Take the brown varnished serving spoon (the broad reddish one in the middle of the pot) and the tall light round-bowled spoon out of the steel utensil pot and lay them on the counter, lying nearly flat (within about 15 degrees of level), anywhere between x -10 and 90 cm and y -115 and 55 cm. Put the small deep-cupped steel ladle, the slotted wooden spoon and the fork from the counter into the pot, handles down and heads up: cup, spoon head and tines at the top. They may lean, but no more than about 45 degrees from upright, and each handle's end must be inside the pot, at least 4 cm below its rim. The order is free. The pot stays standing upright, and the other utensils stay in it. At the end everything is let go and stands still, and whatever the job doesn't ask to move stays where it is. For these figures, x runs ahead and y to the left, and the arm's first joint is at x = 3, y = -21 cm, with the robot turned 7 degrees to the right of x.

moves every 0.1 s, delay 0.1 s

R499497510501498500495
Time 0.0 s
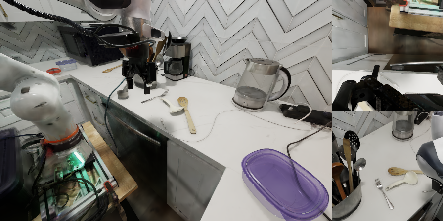C535 R475560357493597475423511563084e368480331

R498493520503496500495
R495485545506492499482
R493477566509489499486
R491469582512486499476
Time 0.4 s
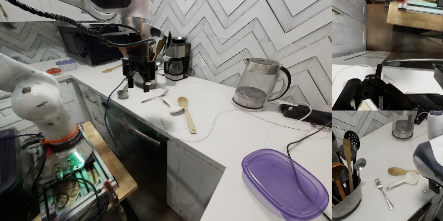C535 R474558366495598478420509559067e369480331

R490465588513484499486
R490464590513483500479
R490464590513483501488
R492465590513483502491
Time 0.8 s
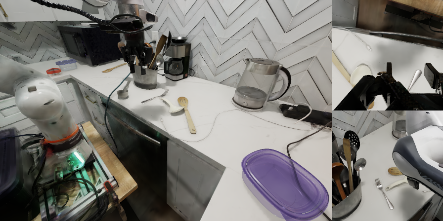C535 R470549393499600491411504546044e372479330

R494467592512483502500
R496467593512482503500
R497468595512482503500
R497467596512482504500
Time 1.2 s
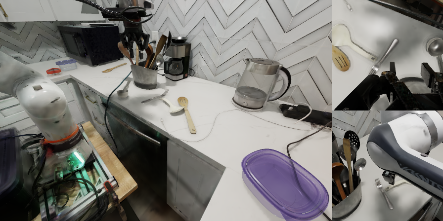C535 R466540419498600503405498530041e379477334

R497467596512482504500
R497467596512481505500
R498466597512481505500
R498467595511481505500
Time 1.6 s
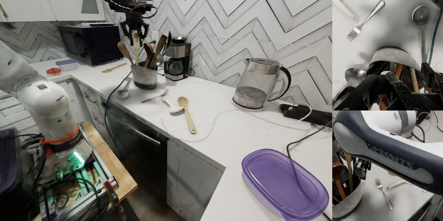C535 R462531445493599514401491512041e389474344

R498468593511482505500
R499471583509484505500
R499474572508486504500
R500479554505489504500
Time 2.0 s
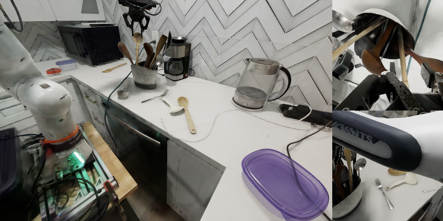C535 R460524470487596523401487496041e397474357

R499482539504491504500
R499486523502493503500
R499489513501495502500
R498492506501497502500
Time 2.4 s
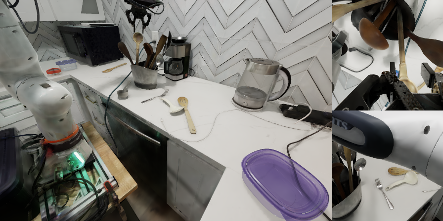C535 R461521479484596525401486490041e402475364

R497493503501497502500
R496494502500497502500
R497494501500498502500
R498495502
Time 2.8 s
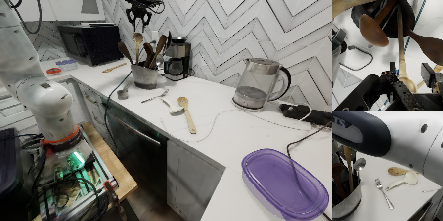C535 R460520479483595525402486488041e402475365

R500497502
R501500501
hold
hold
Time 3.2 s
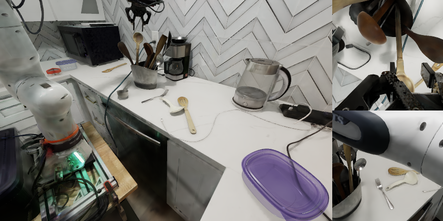C535 R460519480482595525402485487041e403475366

R501500498
R501499498
R500499498
hold
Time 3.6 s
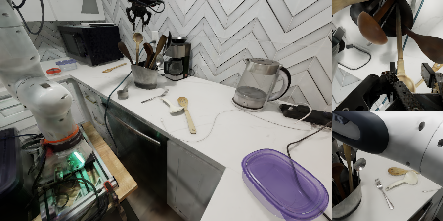C535 R460519480482595525402485488041e403475366

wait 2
R496507504505500500500
R494515510509501501500
R490530520518503501500
R487543526524504502500
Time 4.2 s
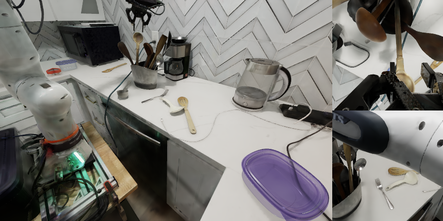C535 R459521484480593531402483487041e402475365

R483552526523504501500
R480555524520504500500
R480552521513504499500
R481547520508503498500
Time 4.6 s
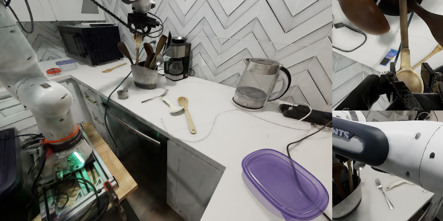C535 R456536494478584550403482486041e400474363

R485537516504502498500
R490530515503501498500
R494525514502501498500
R496522514502501497500
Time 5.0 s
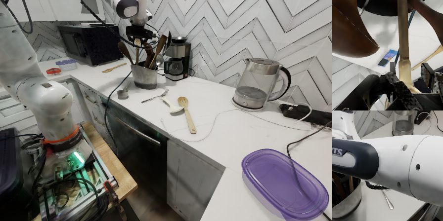C535 R452546498478582552403482486041e400475364

R497516510501501497500
R497511507501501497500
R498506505502501498500
R499504503502501498500
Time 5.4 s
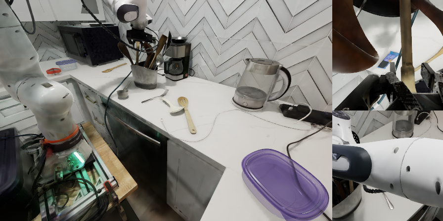C535 R451549499478583552402483486041e401475366

R499504503502501498500
R499504502501501497500
R498504502501501498460
R498503500501500499460
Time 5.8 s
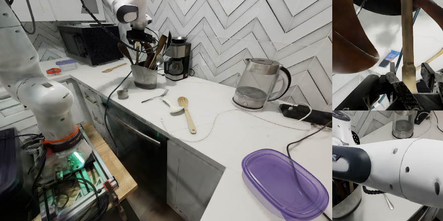C535 R451549500479582553402484487038e401475366

R499502499500500499463
R500500498500500500473
R501499498500500500479
R501499498500500500480
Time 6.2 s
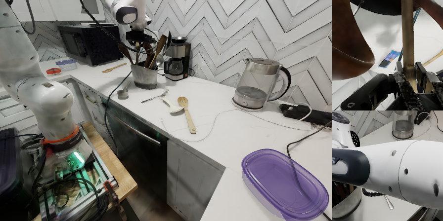C535 R451550501480582553402484487021e400475366

R500499498500500500480
R500499498
R500499498
R500499498
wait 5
R500490503
R501480507
R502463515
R502450521
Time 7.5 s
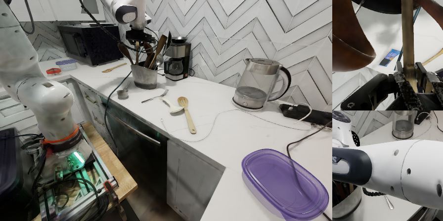C535 R451546501480581555402486487021e400475366

R503436532
R505428541497501501490
R505433543495501500490
R504441542492502500490
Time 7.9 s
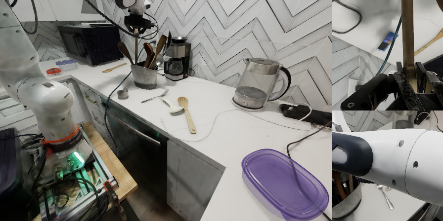C535 R451525508480580557402486486021e401476368

R491456527485503500490
R479466513478505499490
R462475494469508498490
R449479480463510497490
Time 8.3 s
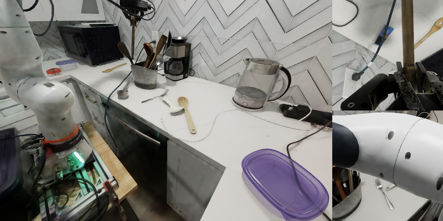C535 R443512510481588543402484489021e403478376

R446494477461511496490
R448508479462512495490
R461537491466512495490
R470560501469511495490
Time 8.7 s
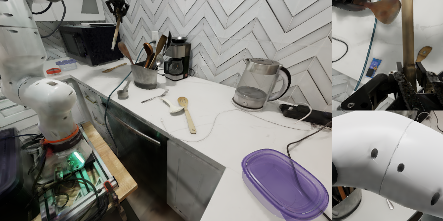C535 R423512500486599510401486501021e402481384

R480580509473510496490
R485590512476508496490
R486593513478508497490
R485594510479507497490
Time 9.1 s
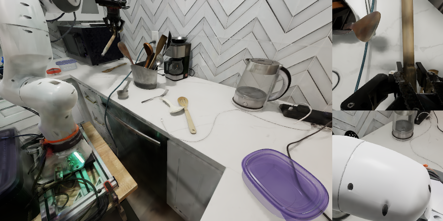C535 R414537503488598486401489509021e402488397

R484593509480507496490
R483592509481507496490
R484589510482506495490
R485586511483506495490
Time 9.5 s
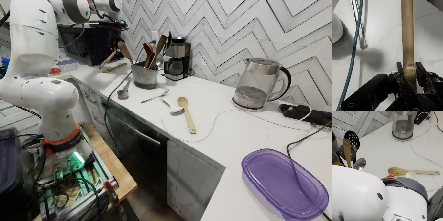C535 R407564504487594468401491514021e402497408

R489574512485505495490
R493562513488505495490
R508543506494505495490
R521528497499506494490
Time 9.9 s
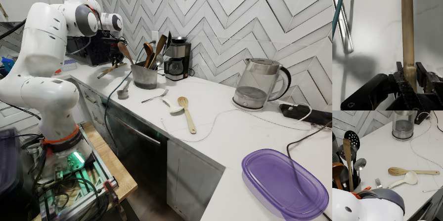C535 R402586505488589457402495517021e401506416

R530518492503506493490
R534515487506505493490
R526520485504504494490
R517525486502503496490
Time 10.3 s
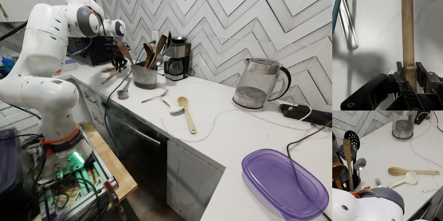C535 R409593505489592462402497520021e402506416

R510526488500502497490
R507526492500501497490
R507517495500501497490
R507509496500501497490
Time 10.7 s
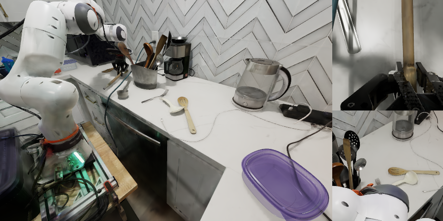C535 R410600503489592462402497521021e403504414

R508503498500501497490
R508500498500501497490
R508500498500501497518
R508500498500501497518
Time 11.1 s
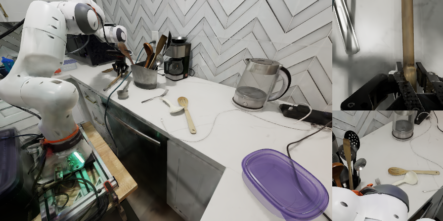C535 R410601503490592462402498521021e403503414

R506500498500501497518
R503500499500501498510
hold
hold
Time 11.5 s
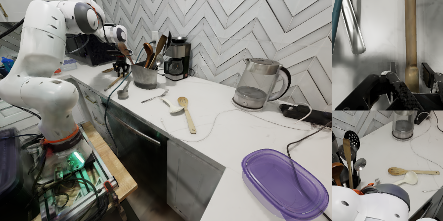C535 R412600502492592462402500521039e403503414

hold
hold
hold
hold
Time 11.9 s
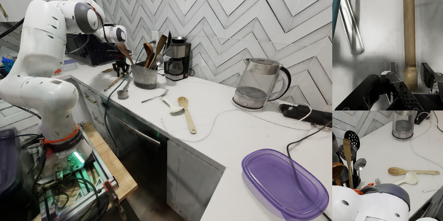C535 R412600502492592462402500522039e403503414

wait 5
R501489501
R501478502
R495460506499499500500
R489445508497498500500
R472447511494495500495
R458455515493493499495
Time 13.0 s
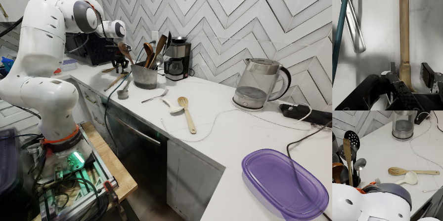C535 R409588504492592462402499520038e402502413

R454470512495494498493
R455483509497497497500
R472489495504502497500
R487492488505505497500
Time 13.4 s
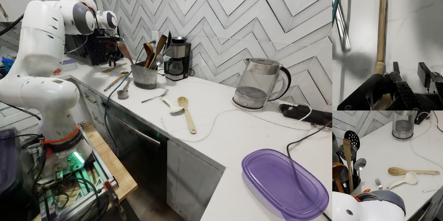C535 R396580507495592462401501516031e398501413

R499487474512509497500
R502487472511508498500
R504482459516512498500
R503485458514511499500
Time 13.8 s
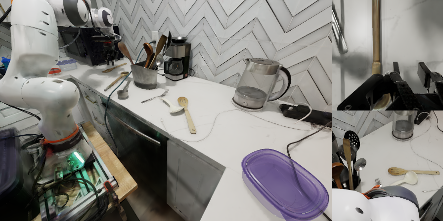C535 R396576504497596474403503523031e397492403

R503483447519515499500
R502487453516513500500
R509482444522516499500
R515477437527519498500
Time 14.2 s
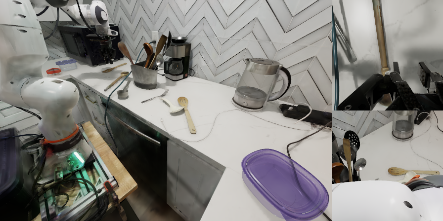C535 R398572495499600492406502535031e395480380

R530472431532521495500
R541467426535521494500
R557464428534519491500
R568464434532516488500
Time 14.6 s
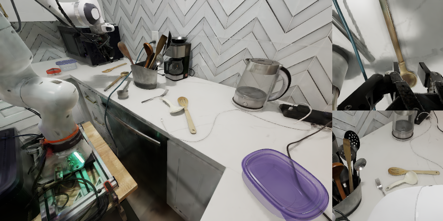C535 R409563480507597524415493552031e390474350

R576466443528514487500
R580467452525512486500
R581468460523511486500
R580468466522510486500
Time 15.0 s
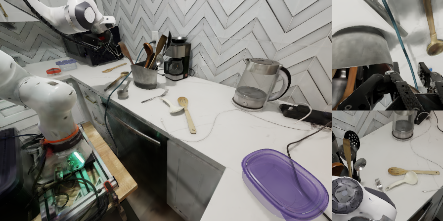C535 R433553466525584548421489561031e382478326

R570472472518508488500
R561475476515506489500
R547480482511504492500
R536484487508503494500
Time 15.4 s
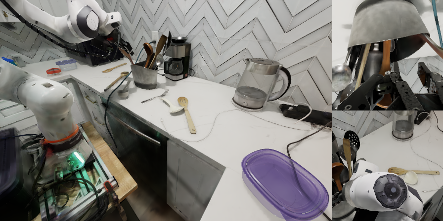C535 R452546459539571559425487565031e376482320

R524489492505501496500
R515492496502500498500
R511494498
R509494499
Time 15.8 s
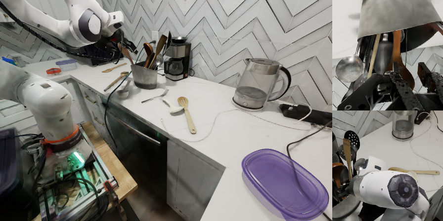C535 R455544457541568561426486566031e374482319

R509494499
R509494499
R508495500
R506495501
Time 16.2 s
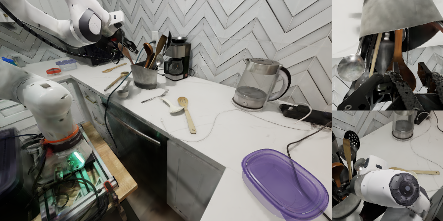C535 R457544456542567561426486565031e374482319

R503497502
R501498503
R499500503
R499502502
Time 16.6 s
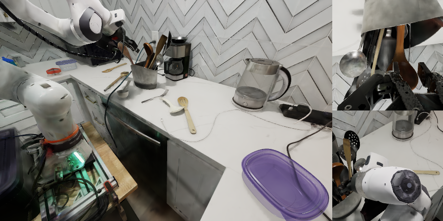C535 R458542456542567562425487565031e375482319

R499503502
R499503502
R499502502
R499501501
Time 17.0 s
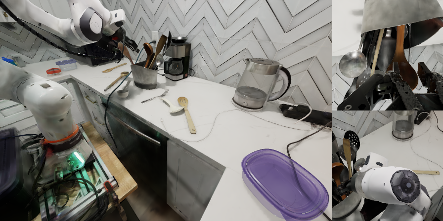C535 R458543457542567561425487565031e375482319

hold
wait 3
R505508506
R510515512
R518528524
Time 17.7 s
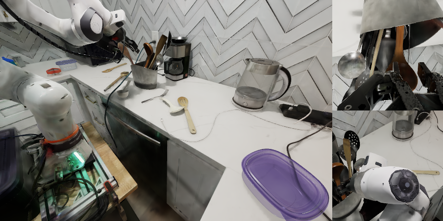C535 R458544457541568561425487565031e377481323

R526537535
R531541539502502499500
R533542540
R529535536
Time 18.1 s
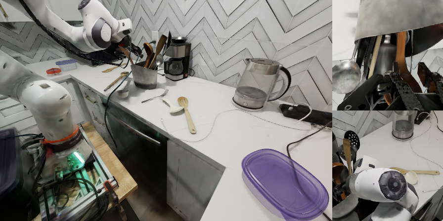C535 R464555466541568561425487565031e382476336

R524528531
R519520525
R515515521
R510508514
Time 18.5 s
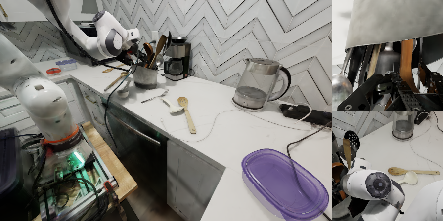C535 R469563473541569560426487566031e388473351

R507503509
R504499505
R502497502
R501496501
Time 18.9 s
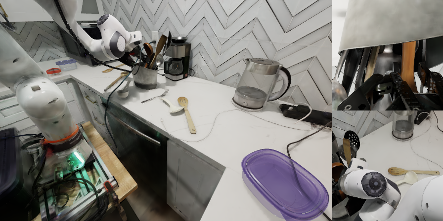C535 R471565475541569560426487566031e390473355

R501497500
R501498500502500500470
R501500499501500500470
R500501499501500500473
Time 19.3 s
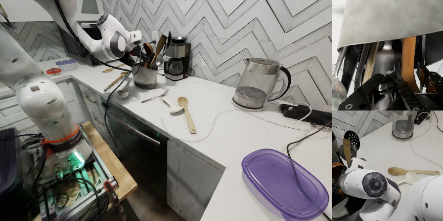C535 R471564476542567561426487566025e390473356

R500501499500500500476
R500501498500500500476
R500501498500500500476
hold
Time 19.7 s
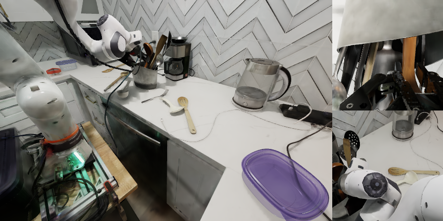C535 R471564476542567561426486566025e390473356

hold
hold
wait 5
R502490501
R504481503
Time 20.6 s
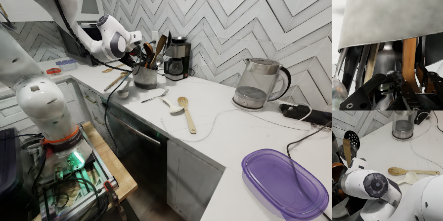C535 R471564476542567562426486566025e390473355

R506464505
R508449508
R507428508
R505414508
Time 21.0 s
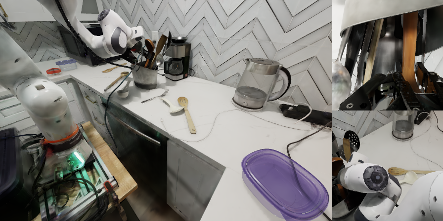C535 R475554477543566562426486566025e391473350

R502408508
R499411509500498500490
R494424515503496496490
R490437522505494493490
